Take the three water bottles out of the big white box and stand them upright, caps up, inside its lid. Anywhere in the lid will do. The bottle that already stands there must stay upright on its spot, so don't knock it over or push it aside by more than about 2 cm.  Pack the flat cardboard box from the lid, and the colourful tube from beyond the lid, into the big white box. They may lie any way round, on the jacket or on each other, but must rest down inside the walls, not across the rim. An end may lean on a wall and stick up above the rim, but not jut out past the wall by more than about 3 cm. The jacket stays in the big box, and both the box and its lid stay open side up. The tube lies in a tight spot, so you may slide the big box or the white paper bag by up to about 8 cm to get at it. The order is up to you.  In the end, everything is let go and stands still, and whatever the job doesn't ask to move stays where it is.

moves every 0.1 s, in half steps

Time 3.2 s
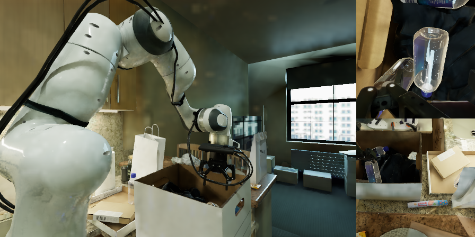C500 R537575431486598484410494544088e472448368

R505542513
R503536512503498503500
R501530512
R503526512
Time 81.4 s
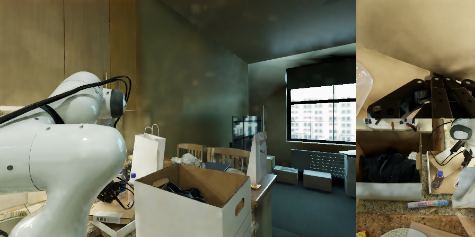C500 R402623499503597522403509476000e427484403

R490500489
R493498492
R495498496
R496498498
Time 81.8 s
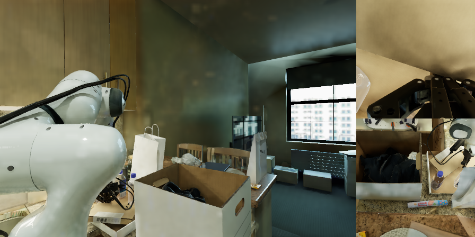C500 R402623498503597522403509476000e426483403

R497496501
R497494503
R498480505
R499468506
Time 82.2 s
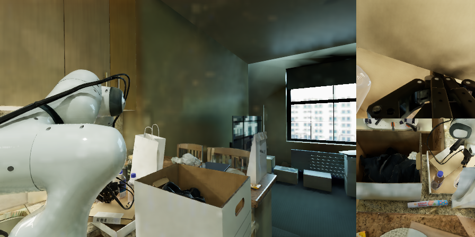C500 R402622498503597523403509476000e426482402

R499452506
R500440504
R498410490496494494500
R495382476490492489500
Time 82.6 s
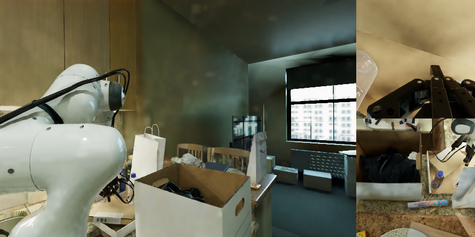C500 R402613499504597523403510476000e427476399

R488366453484484477514
R481360435480476471500
R483368411483468466522
R485378397486464463513
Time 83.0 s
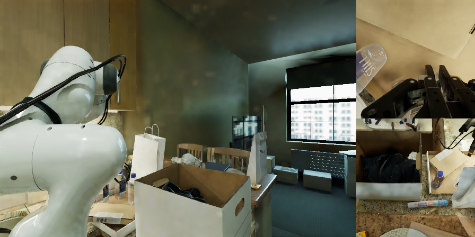C500 R398593490515598515408520467017e425463390

R495388386495460463535
R503394381501458463529
R509394379507458466534
R511392378509460467528
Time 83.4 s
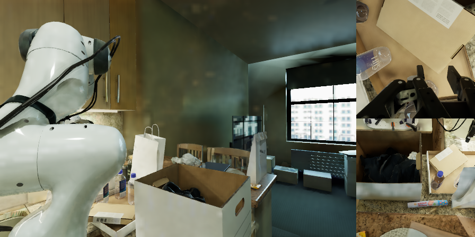C500 R396578474529594518421534450042e424450376

R513420414508472477520
R512448448507484485511
R512476483505492494500
R509492504506496496500
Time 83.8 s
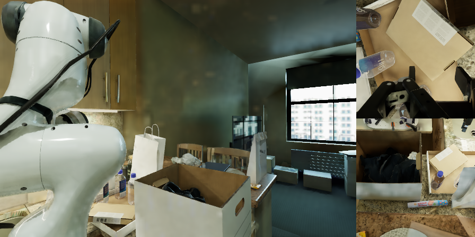C500 R398570463534592521427540444058e426443365

R505500513506496496500
R499498517505496498500
R495498515504496500500
R492500512
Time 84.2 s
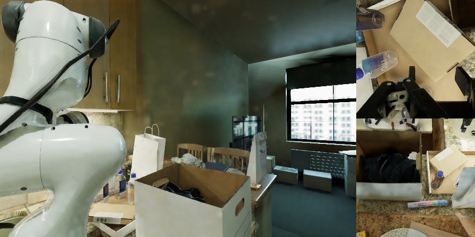C500 R399570464535591523429542444058e426443365

R492500512
R491500509
R494502508
R495502506
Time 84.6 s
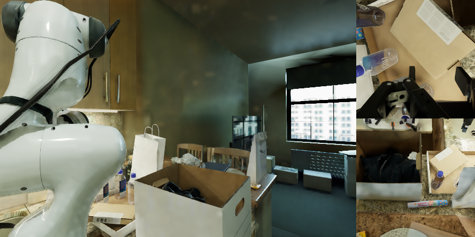C500 R398569465535591524429542444058e426443365

R498502505
R498504504
R499504502
R499504502
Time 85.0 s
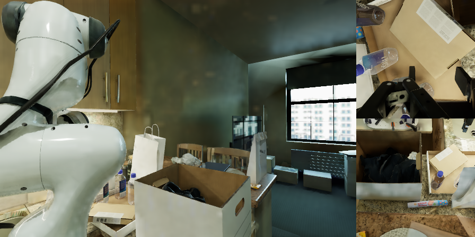C500 R398569465534591524429542444058e426443365

hold
hold
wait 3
R502506495499500497500e498502504
R507526485496500489500e491510516
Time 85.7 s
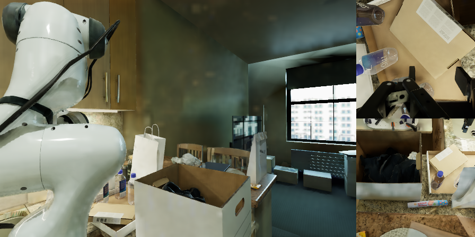C500 R398570465535591524429542444058e425444366

R511556470491498476500e481524533
R515588452487498461500e471542555
R518610440485498450500e461562577
R518620440489496442500e456580592
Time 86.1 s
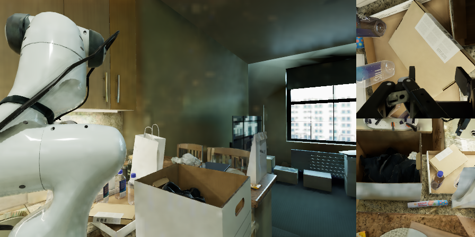C500 R400582458550584521439552440058e422449372

R515622447497494439500e458600604
R506616457505490441500e461616610
R491608467514488445500e468630610
R472596479523488453500e475642605
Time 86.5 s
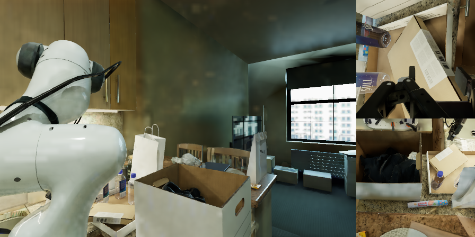C500 R401599450571564528462569438058e416463386

R455582488532488464500e482648597
R440566497539492476500e492650586
R432552500543494487500e501648575
R431538502544500496500e507640562
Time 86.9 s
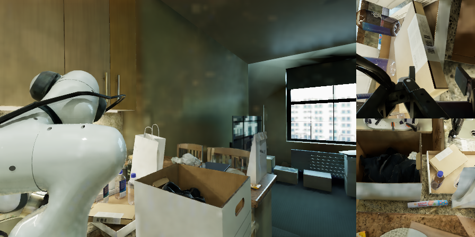C500 R392608449575546547477585452058e413483398

R437524502542504504500e513626550
R450514504537508506500e514610537
R464506501530510507500e514588528
R480500500520510505500e511562518
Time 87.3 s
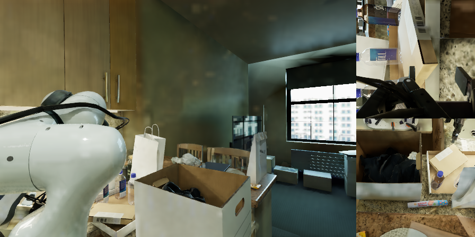C500 R383611450574539555474592470058e414497403

R493498497510510502500e510538511
R502494496504508500500
R504492495
R506490496
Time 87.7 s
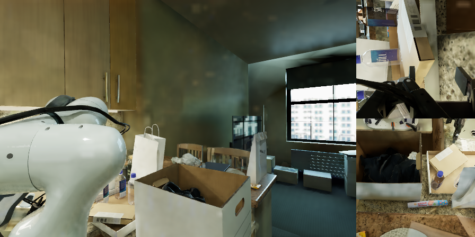C500 R382612450575538555472592474058e414502404

R507488494
R504492495
R504496495
R503498497
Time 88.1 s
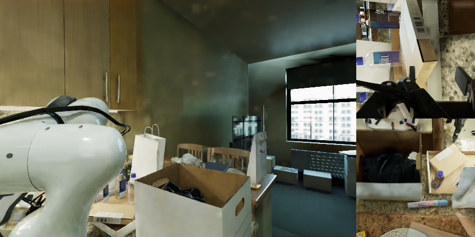C500 R383611450576537554472593475058e415502404

hold
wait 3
R522504514
R541510525
R550512531
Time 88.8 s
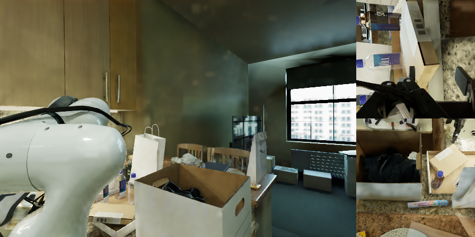C500 R386611451577537552472593475058e416502405

R552514536
R542516534498494499500
R532516532497492501500
R523514528497490501500
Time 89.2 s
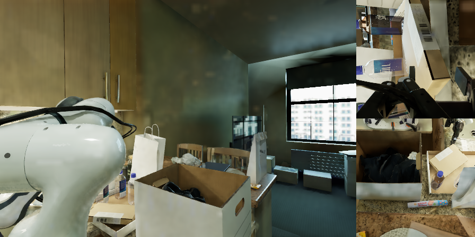C500 R393612455578536551473593476058e421502406

R516512523497490501500
R512508521497492501500
R512508521497492501500
R507506519499492502500
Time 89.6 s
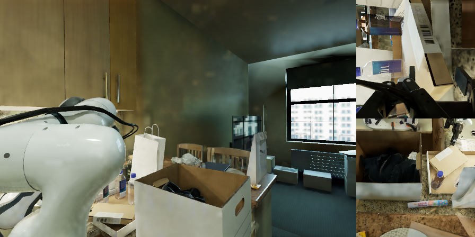C500 R395614456578536552473593475058e422502407

R506504520498492504500
R507504519498492504500
R505504518499492502500
R504502515499492502500
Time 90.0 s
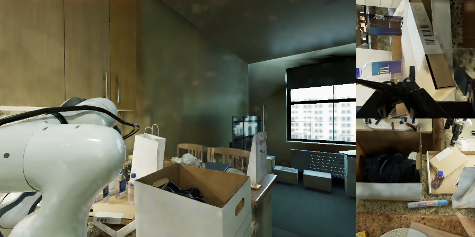C500 R397614457578536551473593475058e423502407

R502502514497492501500
R501502513497492501500
R501502513499492502500
R501502513499492502500
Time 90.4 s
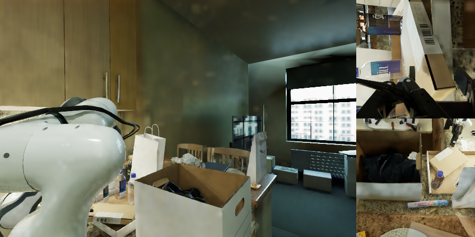C500 R397615458577537552473593475058e424502407

R501498512499492502460
R500494509500494500460
R499492506500496500460
R498494504500498500460
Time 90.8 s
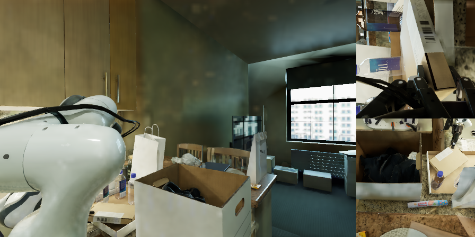C500 R397614459575538554473593473033e424500407

R498498499500500500463
R499504497500500500470
R498510495500502500472
R498512495499502502472
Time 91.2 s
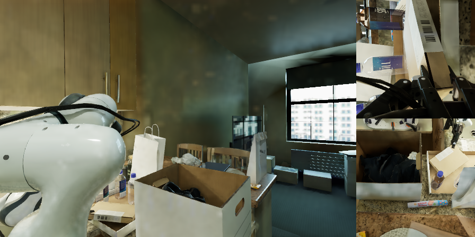C500 R397613460575537555474593474028e424499407

R498512495499502502472
R498512495
R498512495
R498512495
R498510495
R498510495
R497486492498500499490
R495462487
R492444483
R490426478
R494402473
R502384472499498497474
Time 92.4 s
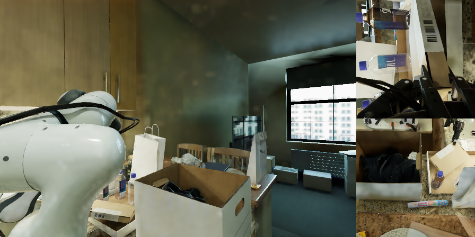C500 R394607458575537555473593474024e424495406

R511368472497498497475
R519358471498498495477
R527346475501498494478
R531336479501498492479
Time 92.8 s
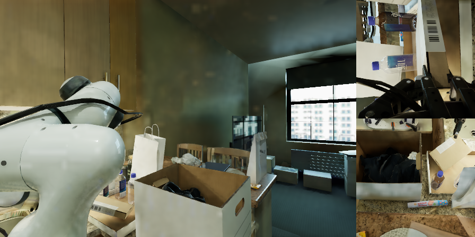C500 R393596454574541554470591472021e427486404

R536318494507498485479
R533348500507498484490
R533338510511498481490
R540332527519500471490
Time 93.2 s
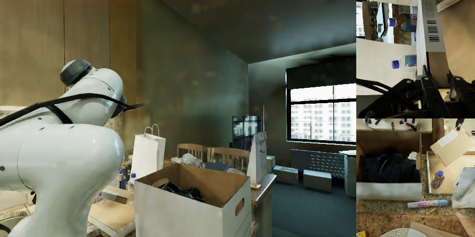C500 R394577455574539555472592473021e432473399

R538358524516500474490
R543348535521502468490
R556342545526502461490
R551366538524502467490
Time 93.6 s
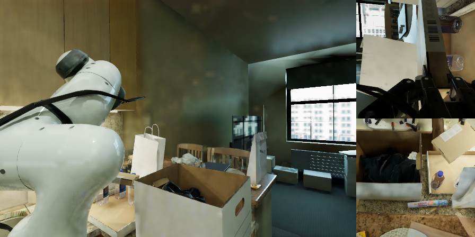C500 R399563459578527557481596480021e432468395

R558356551527502464490
R577352548525504465490
R567372537520504470490
R583366531518506471490
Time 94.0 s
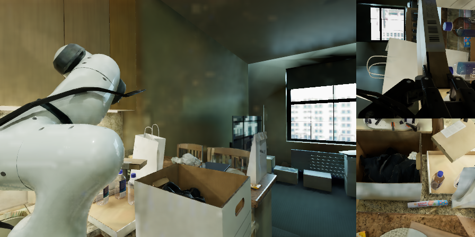C500 R407551466581515556490599488021e433463392

R589374516513506475490
R599378505512506479490
R603384496507508484490
R578404492506504487490
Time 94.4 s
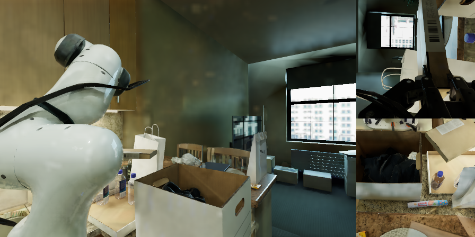C500 R420542469585509552495600492021e437457387

R578412483501504492490
R582418473498506495490
R591418469497510497490
R579422472498508495490
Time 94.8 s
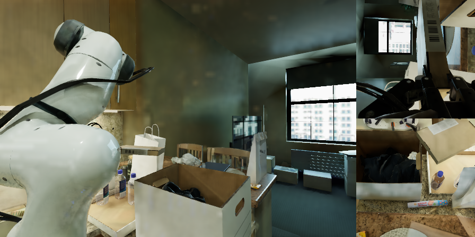C500 R430537467587512549492599491021e442451380

R582424469497508497490
R586426464496510498490
R595426460495512498490
R579428466496510494490
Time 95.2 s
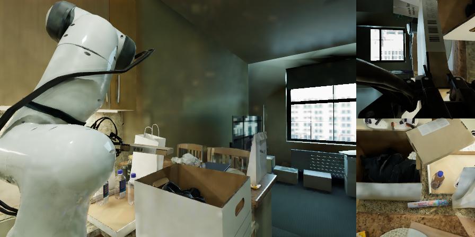C500 R442533465588518543486598488021e444444370

R583430463496510494490
R584434459497510497490
R595434455496512498490
R582434460496510494490
